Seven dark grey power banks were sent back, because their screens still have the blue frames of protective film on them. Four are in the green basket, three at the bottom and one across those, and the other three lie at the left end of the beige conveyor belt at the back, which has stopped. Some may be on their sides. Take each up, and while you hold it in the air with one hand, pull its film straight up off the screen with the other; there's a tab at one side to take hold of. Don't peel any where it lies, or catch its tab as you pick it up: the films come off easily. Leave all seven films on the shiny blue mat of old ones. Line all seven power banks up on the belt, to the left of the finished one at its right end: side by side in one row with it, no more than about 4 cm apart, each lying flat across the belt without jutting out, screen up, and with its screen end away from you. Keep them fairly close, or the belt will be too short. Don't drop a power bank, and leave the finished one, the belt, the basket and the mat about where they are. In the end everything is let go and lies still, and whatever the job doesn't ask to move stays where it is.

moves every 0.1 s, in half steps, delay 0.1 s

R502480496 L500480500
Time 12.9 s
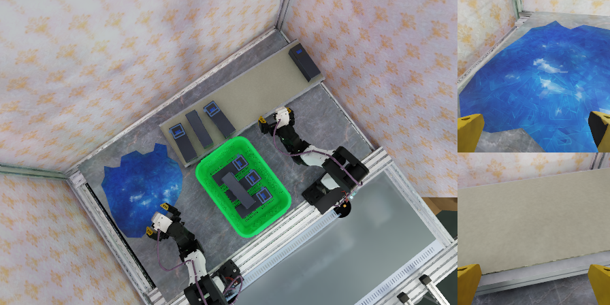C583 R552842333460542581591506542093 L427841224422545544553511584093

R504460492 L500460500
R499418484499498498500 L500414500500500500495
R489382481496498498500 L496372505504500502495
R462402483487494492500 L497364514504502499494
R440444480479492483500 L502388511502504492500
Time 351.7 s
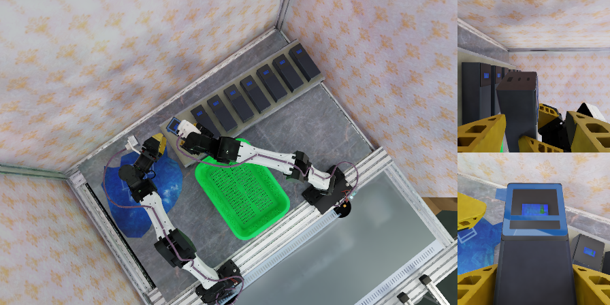C583 R467806302440570538553499585055 L443800302554502584504400500052

R497518502 L507508503496504498500
R497518502 L506504501
R497518502
R496518501
R497516502
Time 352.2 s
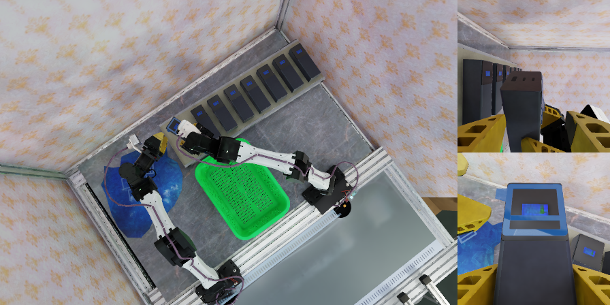C583 R467806302440570538553499585055 L444802302556503583503400502052

R496516501 L506496505
R496516501 L512494511
R496516501 L512496511
R496514501 L513498513
R496514501 L509502513
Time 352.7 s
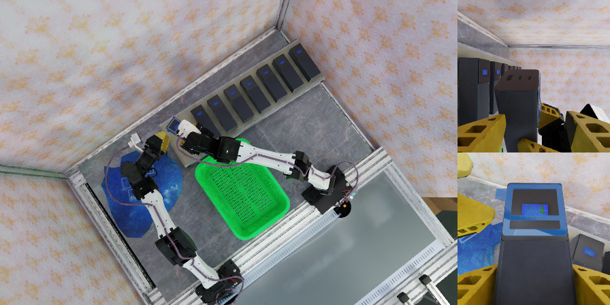C583 R467806302440570538553499585055 L446801303557503582503400501052

R496514501 L506502515
R496512501 L501500516
R498508501 L501500516500494500500
L500502517500492500500
R500494500 L495502513500492500500
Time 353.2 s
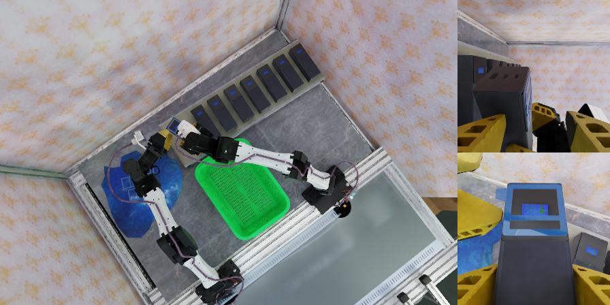C583 R467809303441572538553499585055 L449801305559503581503400501052

R500494500 L492502510499492498500
R500494500 L491502508499492498500
R500494500 L490500507499492498500
R500494500 L490502507499492498500
R500494500 L490502507499492498500
R500494500 L492500506
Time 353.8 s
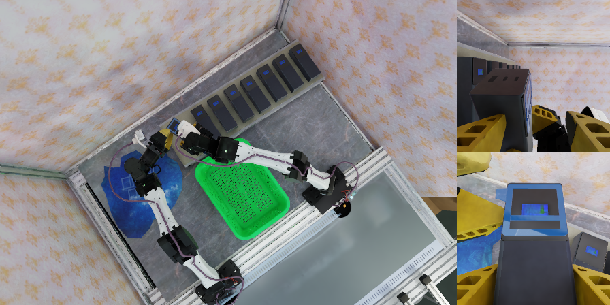C583 R467809303441572538553499585055 L449801306558503582503400501052

R498494501 L495500503
R500494500
R498494501
R500494500
R500494500
